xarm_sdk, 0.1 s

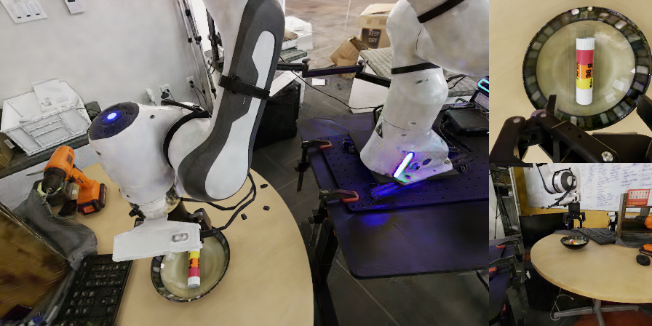R 568 192 135, 1 -2 -100, 100 5 1, 88. Camera 400 471 635, 1 -72 -69, -99 7 -9
arm.set_servo_cartesian([568.3, 192.2, 135.3, 179.6, 1.0, 92.9])
arm.set_gripper_position(850)

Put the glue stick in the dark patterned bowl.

arm.set_servo_cartesian([566.3, 193.2, 135.3, 179.6, 0.1, 93.0])
arm.set_gripper_position(849)
